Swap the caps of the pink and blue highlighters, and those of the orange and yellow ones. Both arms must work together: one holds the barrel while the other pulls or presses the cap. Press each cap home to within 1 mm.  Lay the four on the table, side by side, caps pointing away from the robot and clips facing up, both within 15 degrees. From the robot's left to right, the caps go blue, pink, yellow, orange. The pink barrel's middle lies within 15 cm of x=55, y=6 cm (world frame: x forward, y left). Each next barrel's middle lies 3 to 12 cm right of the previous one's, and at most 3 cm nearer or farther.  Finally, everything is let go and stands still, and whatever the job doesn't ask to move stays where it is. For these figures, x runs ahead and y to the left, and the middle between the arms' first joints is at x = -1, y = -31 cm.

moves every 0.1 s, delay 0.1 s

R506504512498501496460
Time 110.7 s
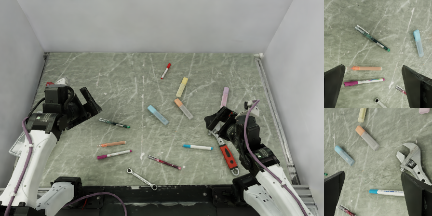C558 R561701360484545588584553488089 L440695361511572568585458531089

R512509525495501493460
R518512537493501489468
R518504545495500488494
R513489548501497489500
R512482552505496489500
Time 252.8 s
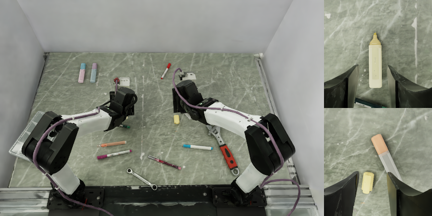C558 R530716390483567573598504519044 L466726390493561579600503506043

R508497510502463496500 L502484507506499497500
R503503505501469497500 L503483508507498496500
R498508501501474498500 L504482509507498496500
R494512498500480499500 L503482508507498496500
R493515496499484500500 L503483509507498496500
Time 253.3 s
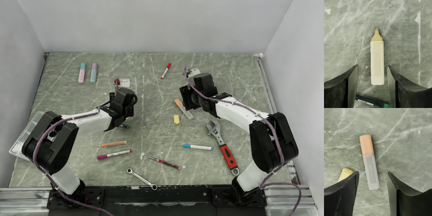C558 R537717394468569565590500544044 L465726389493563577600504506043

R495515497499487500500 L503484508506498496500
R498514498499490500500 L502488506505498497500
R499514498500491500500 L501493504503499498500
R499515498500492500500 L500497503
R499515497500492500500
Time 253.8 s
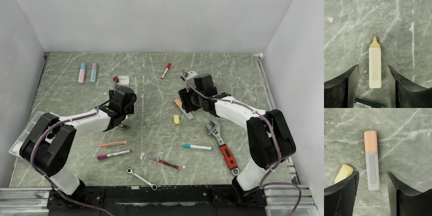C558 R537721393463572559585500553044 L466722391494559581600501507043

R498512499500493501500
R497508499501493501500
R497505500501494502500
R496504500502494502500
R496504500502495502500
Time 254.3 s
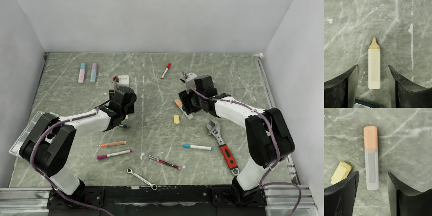C558 R537724392462573557584500555044 L466722391494558581600500507043

R497504500502495502500
R497504500501496501500
R498502500501497501500
R498501501
hold
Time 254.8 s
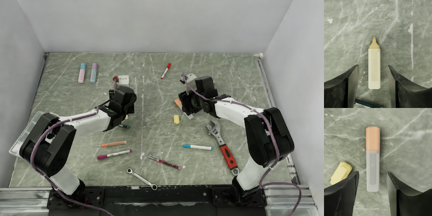C558 R536725392459572556581501558044 L466722391494558581600500507043

hold
hold
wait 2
R500507500
R499513500499502500500
R499518500
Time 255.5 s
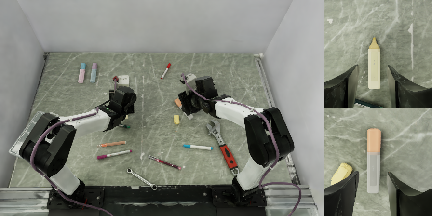C558 R536725393458571557581501559044 L466722391494558581600500507043

R499518500
R499512502
R498508504
R498505504502502501500
R498506503
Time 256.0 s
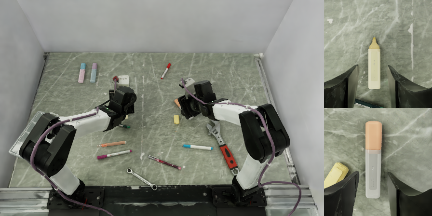C558 R536732392459572555581501559044 L466722391494558581600500507043

R499506502
R499506502
R499507503
R499505502
R499503502
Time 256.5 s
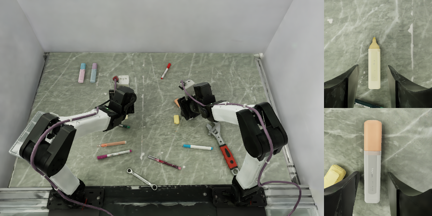C558 R536734393458572556581501559044 L466722391494558581600500507043

R500502500
R501502499
R501502499
R501502499
R500502499
R501502499
R502502499
R502503499
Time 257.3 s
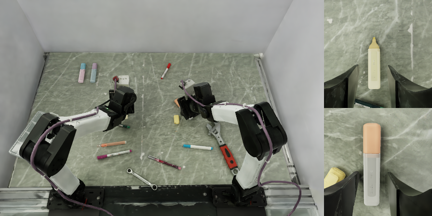C558 R536734393458571557581501558044 L466722391494558581600500507043

R501502499
R501502498
R501502498
R501502498
R501502498
R501502498
R501502498
R501502498
R501502498
R501502498
R501502498499500499460
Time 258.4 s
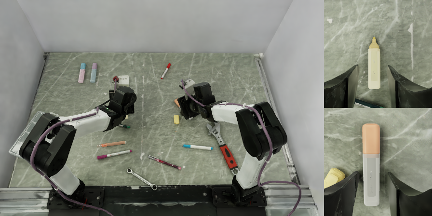C558 R536734393459571557582501557044 L466722391494558581600500507043

R501502498499500499460
R499502497499499500470
R499501497499499500478
R498501497499499500478
R499501497499499500478
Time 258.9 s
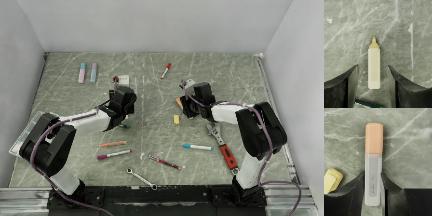C558 R537734394460571558583500556023 L466722391494558581600500507043

R497486501501499501490 L502496500500500495514
R495472505503499502490 L505492501500500489514
R495468506503499502490 L506491501500500488510
R492454507503500506490 L506489503501499485500
R488440510505500510490 L506487504502498483500
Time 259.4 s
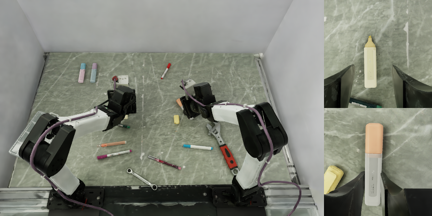C558 R537734392461573557583501556023 L468722391499560580600494506057

R485429514507501513490 L507488504502499482500
R479427514505502520490 L509487504503499479500
R475433512502503526490 L511487504503499476500
R472444507498503530490 L512487504504499473500
R473450505496504532490 L512490502503499472500
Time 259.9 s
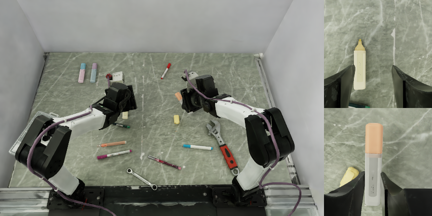C558 R534722393455569557584512552023 L470719393510558581596474507057

R471450505497504533490 L512491501503500472500
R469448506498504534490 L513489502503500472500
R468446508500504535490 L514487503503500471500
R469448507501504536490 L514485503504500471500
R471451505500504535490 L514486502504500471500
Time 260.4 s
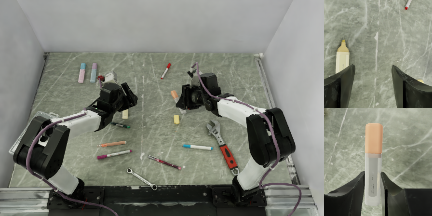C558 R527718391441561553581544539023 L474717394524552582585447509057

R472451505500503535490 L514488502503501472500
R472449506501503535490 L514489502503501472500
R472450507501503536490 L513491503502501472500
R473453506501503535490 L512494501502501472500
R473456505500503535490 L512494501502501472500
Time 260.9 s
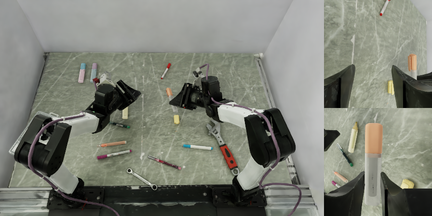C558 R520713390429545554565572525023 L479713396537540584564424507057

R473457505500503534490 L512491501502501472500
R473457503500503534490 L512488501503501472500
R471457501500502534490 L511487501503500471500
R471457500500502534490 L511487501503500471500
R473461500499503533490 L510487501503500472500
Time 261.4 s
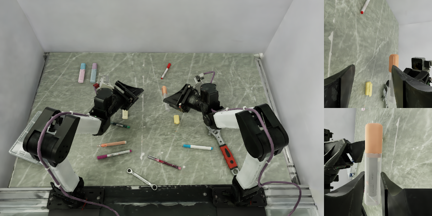C558 R512711390423528557539591509023 L484712398547526584538408507057

R475463500499505533490 L511485500504501472500
R482463502502504526490 L508486497504501479500
R486465503504504521490 L508487495504501483500
R489466505506503516490 L507489494503501487500
R490469504507503514490 L508491494503501489500
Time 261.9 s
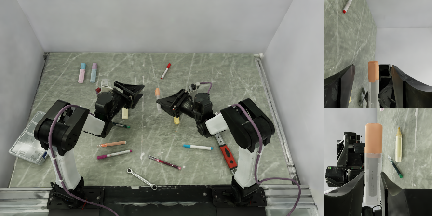C558 R505711388421515559515599496023 L486709401550513586514401506057

R489477501505502512490 L508497495501501491500
R490479500505502511490 L507498496501501492500
R490479501505502510490 L505497497502500492500
R490478501505501510490 L505496498502500492500
R492477502506501509490 L504495498502500493500
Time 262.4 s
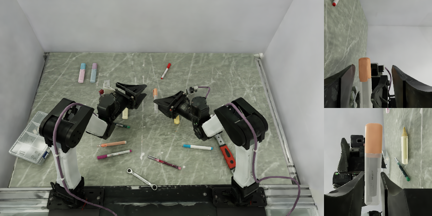C558 R502712387422512561508599491023 L490708400552508585505400506057

R494476502507500508490 L503494499502500495500
R496474502508500507490 L501494499503499497500
R496474502509500506490 L500495499503499497500
R496474502509500505490 L500495499503499498500
R496475501509499505490 L500496499502500498500
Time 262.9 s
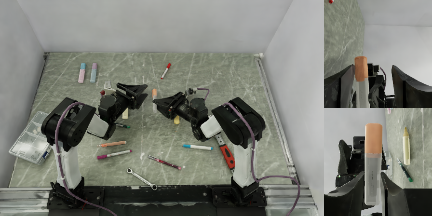C558 R501712387423510562504599489023 L491708400552506585502400506057

R497477501508499504490 L500498499
R497480502507499504490
R498484502505499503490
R498487502504499502490 L500502499
R498490502503499501490 L500502499
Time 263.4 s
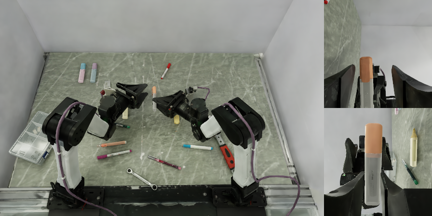C558 R501709387422505563501600494023 L491707400552503585500400504057

R498492502 L500502499
R499493501 L500502499
R500496500 L500502499
R500497499 L500502499
L500502499
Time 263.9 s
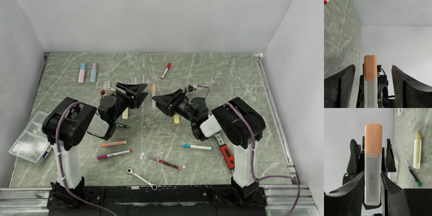C558 R500707388422503563500600496023 L491706400552503585500400503057

L500502499
L499502499
R500502500 L499502499
R500502500 L499502499
R500502500 L499502499
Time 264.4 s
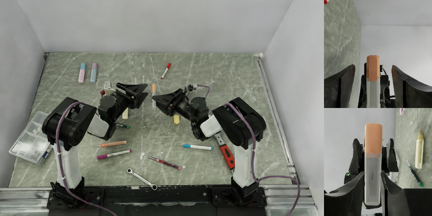C558 R500706388422502562500600497023 L491707400552503585500400504057

R500502500
R501502501
R500502501
R500502501
hold
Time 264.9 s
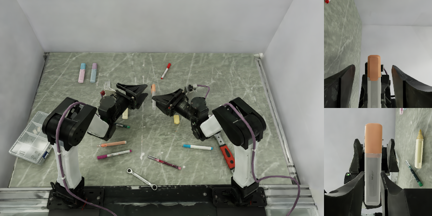C558 R500706388422502562500600497023 L491707399552504585500400504057

hold
hold
hold
L507499501500499500491
L512499501500499500491
L516499502500499500494
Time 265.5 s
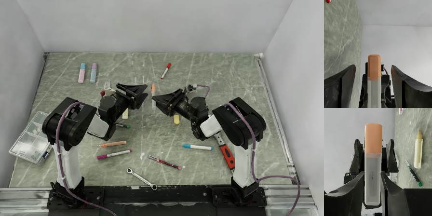C558 R500706388422503562501600497023 L491708399552504585501400505052

L513498503
L510496506
L509495508
L511495508
L514496507
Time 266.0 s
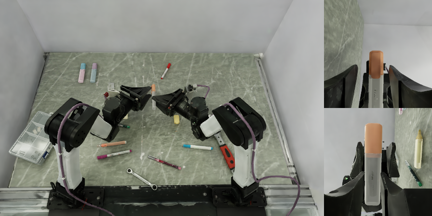C558 R500706388422503562501600497023 L495708398552506585501400506049

L513497507
L511498508
L508497507
L505497507
L504497506
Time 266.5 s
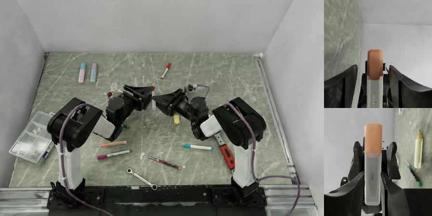C558 R500706388422503562501600497023 L498708398552505585501400506049

L504497506
L504497506
L504497505
L503498503
L501499501
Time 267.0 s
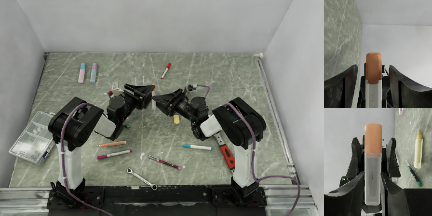C558 R500706388422503562501600497023 L499707400552504586501400505049

hold
hold
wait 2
L500500500500500500460
L500500500500500500460
L500500500500500500462
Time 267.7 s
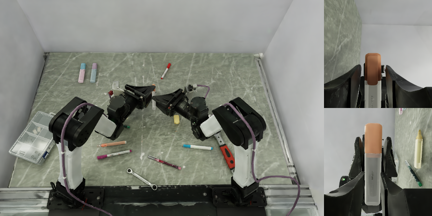C558 R500706388422503562501600497023 L499707400552504586501400505030

L500499500500500500478
L500499500500500500478
L500500500500500500478
R498502495499498500490 L496499503500498500490
R495502490499496500490 L493498507500496499490
R493503486499493500490 L489497510501494499490
R491504481499491500490 L487496513501492499490
R489504476499489500490 L485495515501490499490
R487505471498486500490 L482495518501488499490
R487505472498486500490 L482495518501488499490
R485506468498485499490 L479494520502487499490
R484506465498483499490 L477493522502486499490
R483507462498482499490 L475493523502485499490
R482507460498480499490 L473492524502484499490
R483507460498481499490 L474492523502485499490
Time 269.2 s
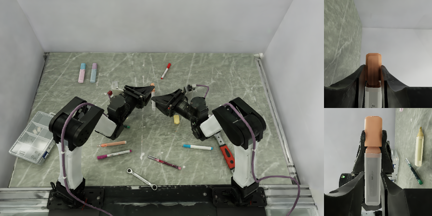C558 R498706385419502558501600497023 L497707403547504588500400505023

R490508469497486499490 L481494515502489499490
R496508478497491499490 L487496509501493499490
R498508483497494499490 L490497507501495499490
R499508485497496499490 L492497505501497499490
R499508487497497499490 L493497504
